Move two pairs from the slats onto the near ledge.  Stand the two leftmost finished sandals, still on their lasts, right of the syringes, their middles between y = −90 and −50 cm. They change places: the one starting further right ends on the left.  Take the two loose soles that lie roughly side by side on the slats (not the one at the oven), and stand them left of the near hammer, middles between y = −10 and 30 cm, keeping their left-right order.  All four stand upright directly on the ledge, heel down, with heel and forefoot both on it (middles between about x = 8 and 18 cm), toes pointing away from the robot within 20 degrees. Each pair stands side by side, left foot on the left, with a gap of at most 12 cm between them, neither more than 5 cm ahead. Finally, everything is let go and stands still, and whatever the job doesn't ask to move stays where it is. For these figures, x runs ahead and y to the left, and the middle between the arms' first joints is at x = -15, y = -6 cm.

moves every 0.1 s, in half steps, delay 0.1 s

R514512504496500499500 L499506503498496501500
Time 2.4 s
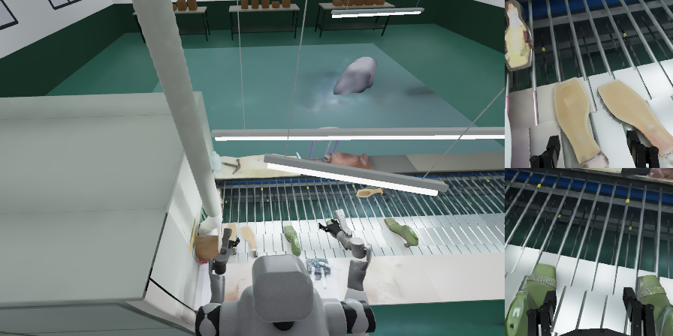C547 R599776397476556579595498530072e599769273 L462814393512557581599499487072e451774260

R526524508493500498500 L497510505497494499500
R545542514489502498500 L499518509496490499500
R556554517486502496500 L498522511494486500500
R570566520482502496500 L501528515491484499500e518506528
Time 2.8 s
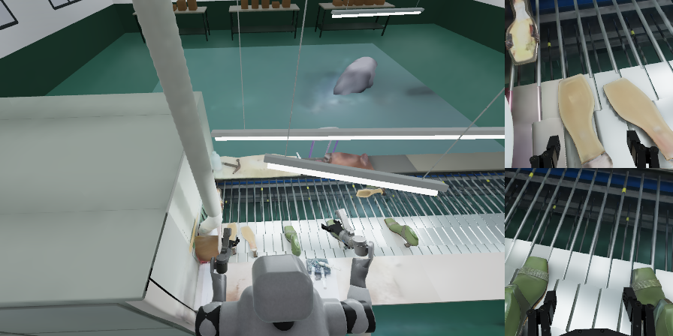C547 R604781398477560577596499529072e601768275 L460816394508558581600499491072e453775261

R575572521479502494500 L499532517489480499500e518506534
R578572524479502494500 L498536520490480501500
R576570525479500494500 L501536521491480499500
R580570524479502494500 L500536519489478499500
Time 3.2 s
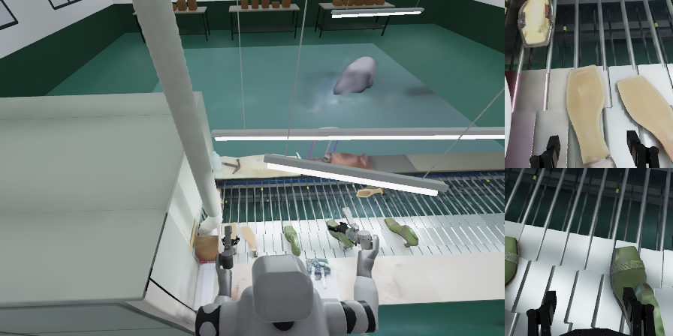C547 R620797403481572566596500528072e610763284 L459823397495564576600499508072e459776268

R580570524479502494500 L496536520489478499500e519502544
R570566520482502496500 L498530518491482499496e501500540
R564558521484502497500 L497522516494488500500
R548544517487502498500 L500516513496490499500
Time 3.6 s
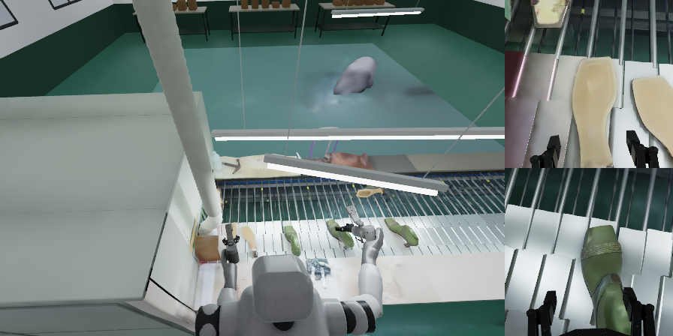C547 R636812407484581556596500527072e616756296 L458830400484570570598500522071e464776275

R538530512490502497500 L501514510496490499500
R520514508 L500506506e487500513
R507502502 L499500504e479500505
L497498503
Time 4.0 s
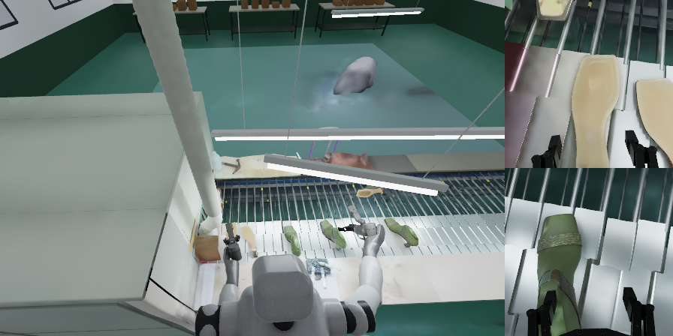C547 R642817409485585551596501526072e617752304 L458833401481572567596500528069e465776279

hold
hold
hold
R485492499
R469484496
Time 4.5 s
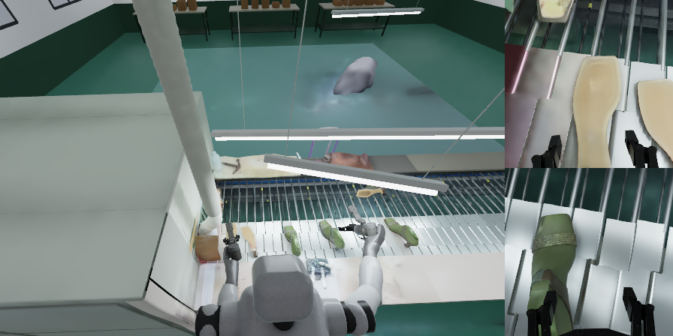C547 R641817409486585551597500526072e617753303 L458832402481572567596500527069e464776279

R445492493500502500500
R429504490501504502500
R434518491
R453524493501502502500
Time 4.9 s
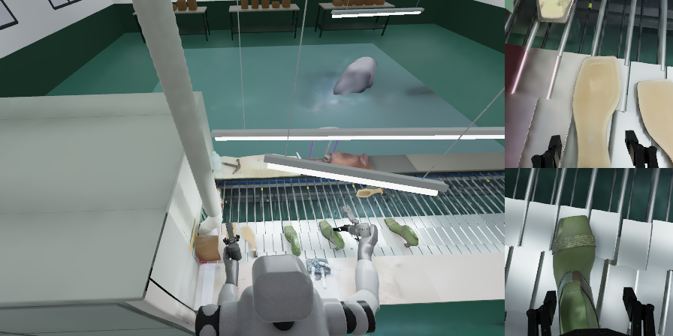C547 R631816408487585551597500524072e614757299 L458832402481572567596500527069e464776279

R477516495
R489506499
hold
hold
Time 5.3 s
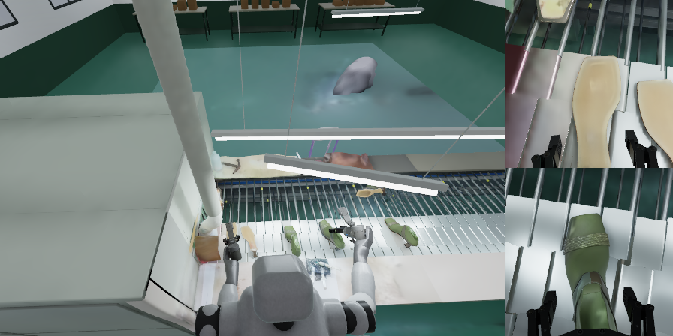C547 R627819407487585551597501524072e611759298 L458832402481572567596500527069e464776280

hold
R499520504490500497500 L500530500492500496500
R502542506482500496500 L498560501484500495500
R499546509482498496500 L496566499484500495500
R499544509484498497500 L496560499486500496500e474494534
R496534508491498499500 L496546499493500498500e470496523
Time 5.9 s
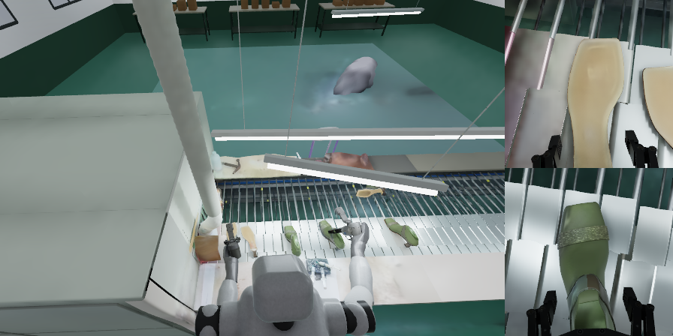C547 R628825407490590543597500523072e611757304 L458842402483577561596500527069e464775284

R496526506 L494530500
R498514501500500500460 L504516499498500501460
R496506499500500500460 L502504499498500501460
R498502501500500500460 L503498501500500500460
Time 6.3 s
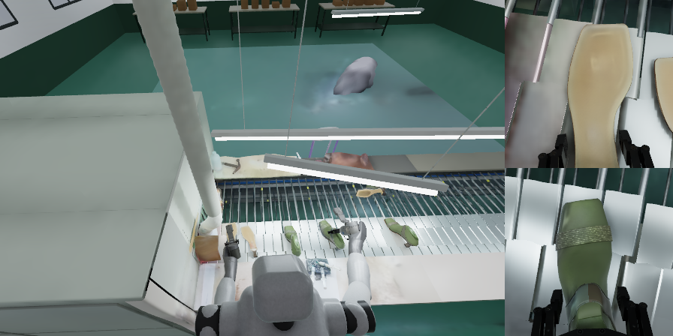C547 R627830409490591539597500524052e609756308 L457849401483579558596500527053e460775287

R500502500500500500460 L502500499500502500460
R500502500500500500460 L502500499500502500460
R500502500500500500460 L502500499500500500460
R502486499 L502480499502500499490
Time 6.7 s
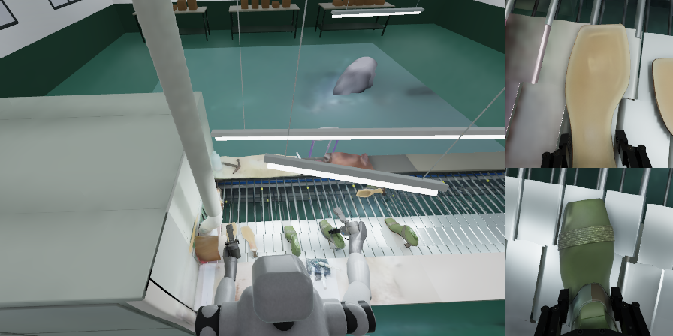C547 R627830409490591539597501524045e609756308 L457849402483579558596500527050e460775287

R504472499 L500460500504500501490
R516456503 L499440503511500501490e480502477
R527446510 L500432500515500499490e473502471
R520460510 L498458501509500501490
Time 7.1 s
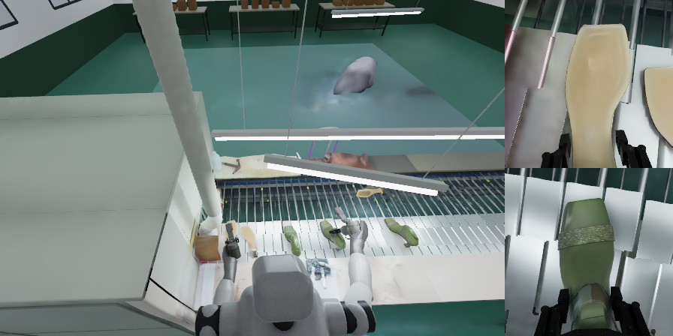C547 R627828407489592538597502524045e610755307 L458842402483578561596499527050e458775284

R508478510 L503488501
R499488509
R501488508
R501488508
R500488506
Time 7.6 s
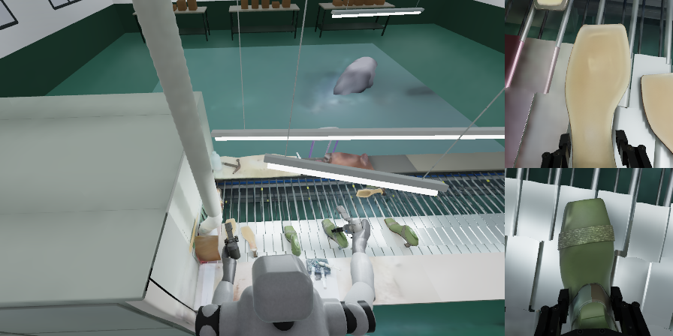C547 R630824408490592538597501524045e612754307 L457837402483575564596499527050e457775282

R502490506
R501494504
R501496502
hold
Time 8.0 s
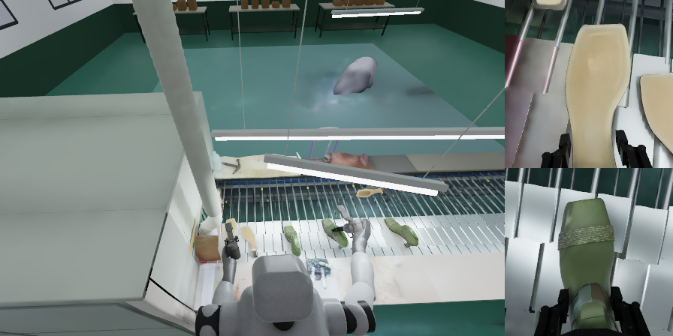C547 R630823408490591539597500524045e613754307 L457837402483575564596499527050e457775281

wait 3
R506490485500502500490 L499494484
R510480473500504500490 L499488466498502501490
R520472453500506500490 L498484439
R524466439500508500490 L495480423498502501490
R531464422499510498490 L493482405496502499490e470494413
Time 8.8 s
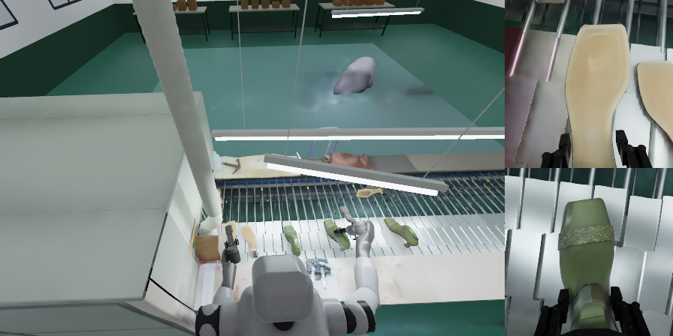C547 R632818402490591540598501521045e616755299 L458834394484576564597499526050e456776274

R533464411499512498490 L492482395496502499490e466486406
R532472402499512498490 L494484390497504503490
R534480400499512498490 L500490388496504501490
R532490396500512500490 L498494389496504501490
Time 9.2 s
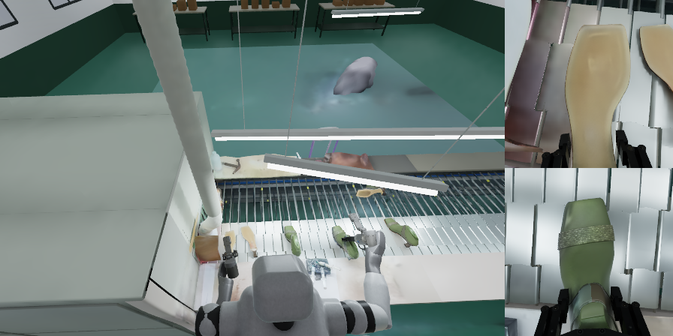C547 R637811384494591541599501513045e620757282 L458830373485577562597499524050e451773255

R532496394500512500490 L494494390496504501490
R529506393497512499490 L496498387496504501490
R527512394498512501490 L494500388496504501490
R527516398498512501490e462506420 L496506394496504499490
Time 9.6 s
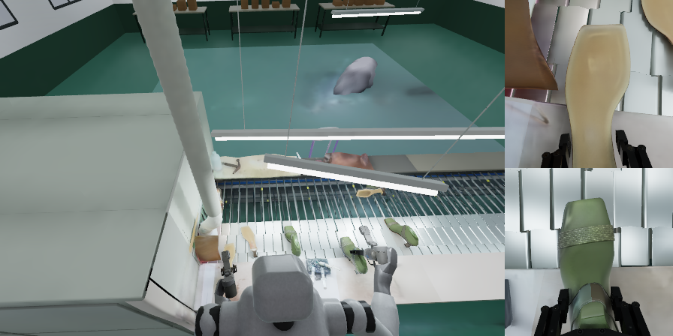C547 R643809364497591541600501505045e618757264 L458829351487578561598499522050e446764236

R523520401498512501490 L494508403
R516528429500510500490 L493518430496502501490
R510534450 L497528454
R506532473 L497530480
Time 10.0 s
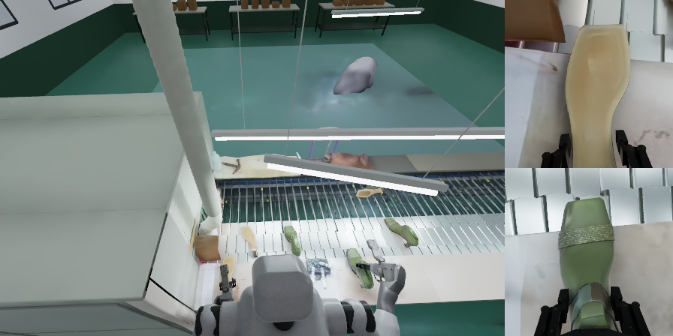C547 R647813348500591541600501498045e611759252 L457832335488579560598499521050e442753224

R504530486 L500530487
R503520495 L499516496
R499510496 L498504501
R501504497
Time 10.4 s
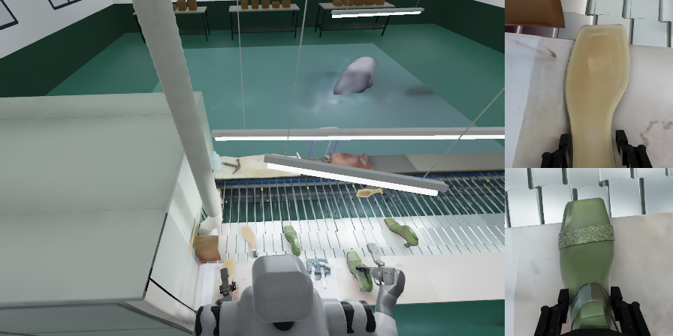C547 R648817346500591541600501498045e609759250 L457836333488580559598500521050e442753224

R501504496
R501504496
R501504497
R501504497
R501504497
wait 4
R500500500498500501521 L500500500500500500517
R500500500500500500521 L500500500500500500517
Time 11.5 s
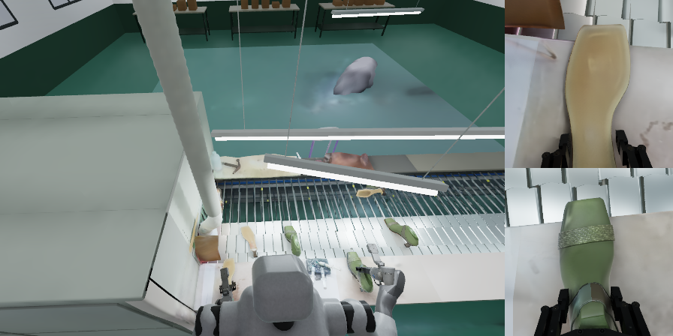C547 R648818346500591541600501498046e608760250 L457836333488580559598500520050e442753224

R500500500500500500518 L500500500500500500514
R499504496
R499502496
hold
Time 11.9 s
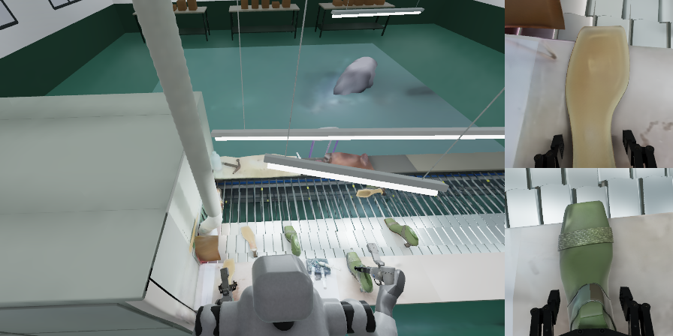C547 R648818346500591541600500498065e609759250 L457836333488579559598500520065e442753224

hold
R500484500 L501490502
R499466503 L500478506
R498446511 L502466512
R492438515 L503462516
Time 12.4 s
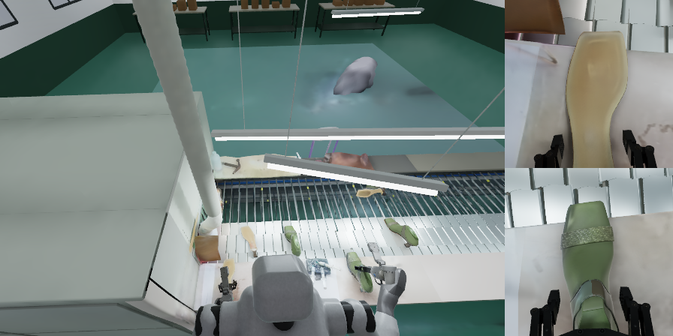C547 R647814346500591541600501497065e610759250 L457833334488580559598500520065e442753224

R472454531506496498500 L514470529
R454476545510494499500 L520480542504500501500
R428492556511492501500 L535486554
R418498564511490501500 L539494559502500499500
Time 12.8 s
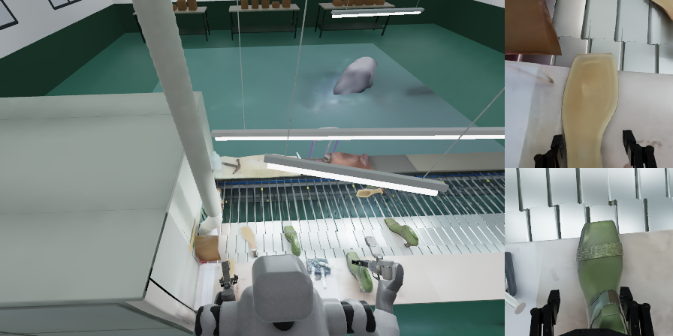C547 R641806353500590544600501500065e611759252 L459828341487579560598501520065e445757228

R409500569511490502500 L545494569504500499500
R407502568511490502500 L546496573504500501500
R402502567509490501500 L547498575506500500500
R402504565507490502500 L548500574
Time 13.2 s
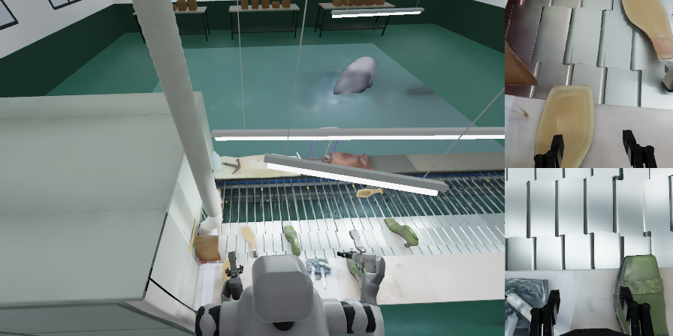C547 R624807366497587550600500506065e603765259 L467827354487577562598501520065e451766239

R396504567508490504505 L548502572504500499500
R401506563507490502505 L548502572
R399510558505490503500 L545504571504500501500
R400514555504488501500 L546506573e510520579
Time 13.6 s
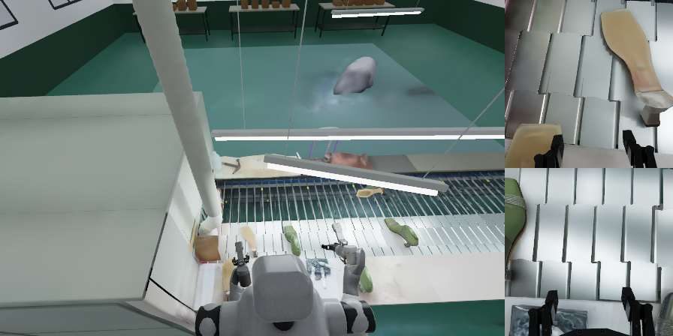C547 R604809378493584553599501513069e592771268 L476827369486575564598500520065e458773252

R398516554503488501500 L548508572504500501500e505516583
R397516552503490501500 L545506576505502503500
R397518550500490500500 L545512571504500501500
R395520546498488501500 L545512569
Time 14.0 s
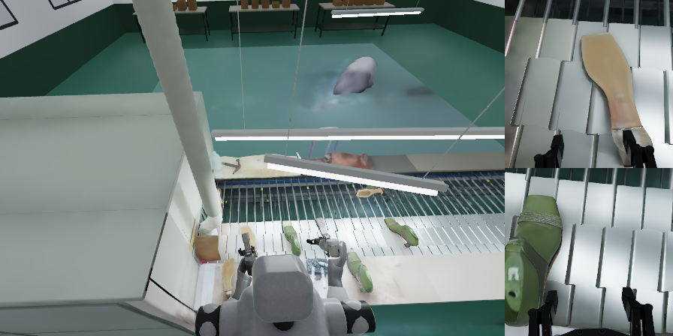C547 R587812387489583554598500519070e584773275 L483829382486574566598501521065e461776266

R408518540498490501500 L538512557502502499500e502500567
R419516534498492501500 L533508548e489498561
R432514525498492501500 L519508538503502503500
R444510521500494500500 L522506533
